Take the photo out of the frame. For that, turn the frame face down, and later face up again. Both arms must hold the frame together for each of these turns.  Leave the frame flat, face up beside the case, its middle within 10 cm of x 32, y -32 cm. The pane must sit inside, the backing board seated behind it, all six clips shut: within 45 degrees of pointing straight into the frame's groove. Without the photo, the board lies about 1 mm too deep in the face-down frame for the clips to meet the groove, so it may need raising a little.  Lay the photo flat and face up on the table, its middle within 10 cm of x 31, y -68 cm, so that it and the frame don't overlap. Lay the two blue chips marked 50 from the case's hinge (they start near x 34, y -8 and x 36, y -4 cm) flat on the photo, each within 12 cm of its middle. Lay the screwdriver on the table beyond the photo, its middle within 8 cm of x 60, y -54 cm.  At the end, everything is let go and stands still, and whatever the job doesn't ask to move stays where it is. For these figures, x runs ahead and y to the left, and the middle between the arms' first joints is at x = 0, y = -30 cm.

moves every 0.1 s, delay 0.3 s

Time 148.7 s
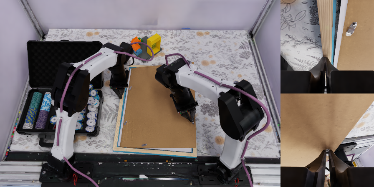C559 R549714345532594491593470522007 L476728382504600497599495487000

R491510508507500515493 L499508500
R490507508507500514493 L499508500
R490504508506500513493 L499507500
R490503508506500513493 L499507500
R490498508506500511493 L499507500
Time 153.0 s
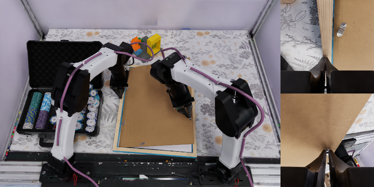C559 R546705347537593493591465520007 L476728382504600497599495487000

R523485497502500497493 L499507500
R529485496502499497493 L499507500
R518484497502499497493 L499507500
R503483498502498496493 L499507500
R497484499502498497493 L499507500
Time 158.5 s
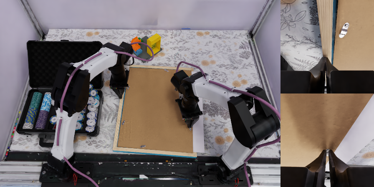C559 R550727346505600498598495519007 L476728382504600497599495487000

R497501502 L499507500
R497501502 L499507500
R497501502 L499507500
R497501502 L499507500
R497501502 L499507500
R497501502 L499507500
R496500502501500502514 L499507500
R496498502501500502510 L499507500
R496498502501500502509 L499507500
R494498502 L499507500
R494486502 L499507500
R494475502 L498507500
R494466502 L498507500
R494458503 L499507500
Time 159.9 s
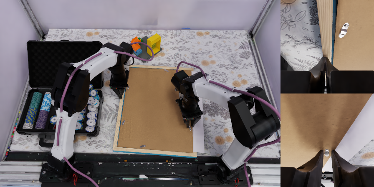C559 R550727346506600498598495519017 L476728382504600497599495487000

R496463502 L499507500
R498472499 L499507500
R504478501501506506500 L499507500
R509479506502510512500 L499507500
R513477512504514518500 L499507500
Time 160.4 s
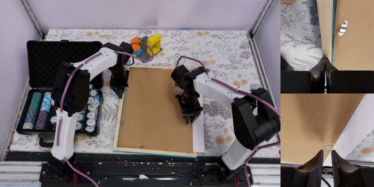C559 R549720347504600499598496519017 L476728382504600497599495487000

R514478513505515521500 L499507500
R511482512506513522500 L499507500
R509485513508512522500 L499507500
R509487515510511523500 L499507500
R509487517512511523500 L499507500
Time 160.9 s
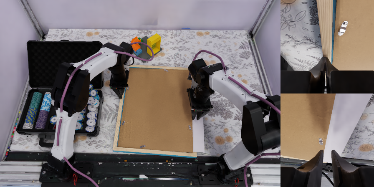C559 R556716350488599502599512500017 L476728382504600497599495487000

R509488520514510523505 L499507500
R509489521515509523505 L499507500
R510489522517509522505 L499507500
R511488523519509522500 L499507500
R512487524522508521500 L499507500
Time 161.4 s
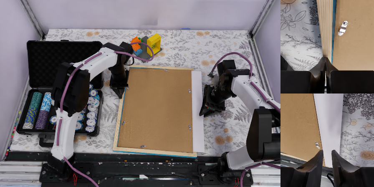C559 R563716353468594513593534483019 L476728382504600497599495487000

R513486526524508520500 L499507500
R514485527525507519500 L498507500
R516484529526507517500 L499507500
R516486530528506516500 L499507500
R516489530529506515500 L499507500
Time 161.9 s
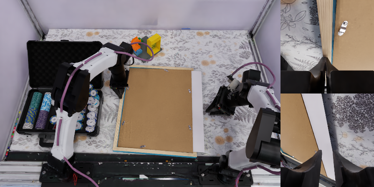C559 R572719358451579537576559474022 L476728382504600497599495487000

R507498527528504513505 L499507500
R500502524526503510505 L499507500
R496500522522502508500 L499507500
R496495522518501505500 L499507500
R497492522515500503500 L498507500
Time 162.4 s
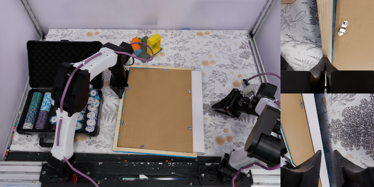C559 R578723363447560560563575482027 L476728382504600497599495487000

R496492518511499502500 L499507500
R495494514508498502500 L499507500
R493495511506497502500 L499507500
R492496509505497502500 L499507500
R491497508505498502500 L499507500
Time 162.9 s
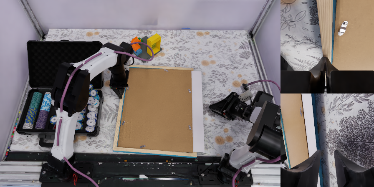C559 R577726366448551568561578488027 L476728382504600497599495487000

R492495507505498502500 L499507500
R495493508504498502500 L499507500
R497491509504498501500 L499507500
R497491508504498501500 L499507500
R497491508504498501500 L499507500
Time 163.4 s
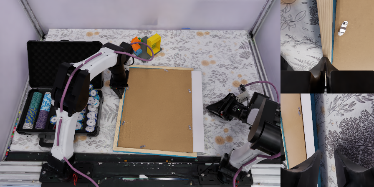C559 R575728367447550569561579490027 L476728382504600497599495487000

R497491508503498501500 L498507500
R498492507503498501500 L498507500
R499493506502498501500 L499507500
R501493506 L499507500
R501495505 L499507500
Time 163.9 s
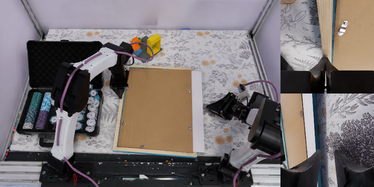C559 R574728367447549569561579491027 L476728382504600497599495487000

R500497502 L499507500
L499507500
L499507500
L499507500
L499507500
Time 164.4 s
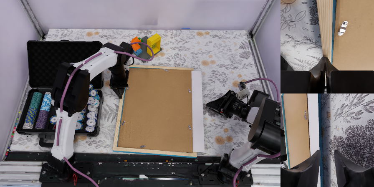C559 R574726369446547570560580494027 L476728382504600497599495487000

R494501499499501501500 L499507500
R489501499 L499507500
R484502500 L498507500
R484503499 L499507500
R486504500500504498500 L499507500
R489503501500505497500 L499507500
R490501503502505496500 L499507500
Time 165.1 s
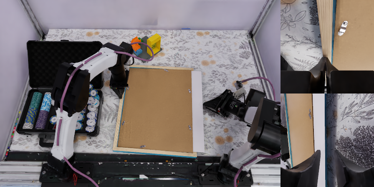C559 R569726369442546567558581495027 L476728382504600497599495487000

R490500504502506496500 L499507500
R496500503502506497500 L499507500
R501500503502506497500 L498507500
R506490503503505498490 L499507500
R507481503504504499490 L499507500
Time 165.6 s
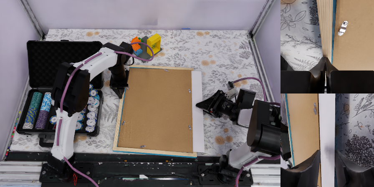C559 R563726369441547566558581494027 L476728382504600497599495487000

R505470502504503501489 L499507500
R503463502502503504495 L499507500
R500458502501502507493 L499507500
R498456502501502508495 L499507500
R496456500500502509495 L499507500
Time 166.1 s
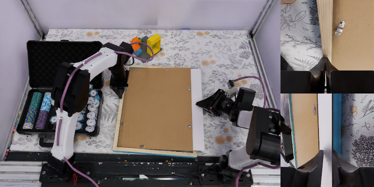C559 R562720369443545569557582494014 L476728382504600497599495487000

R495456500500502509500 L498507500
R498456500500501508491 L499507500
R503457499500501506493 L499507500
R504470499500501504500 L499507500
R505484498 L499507500
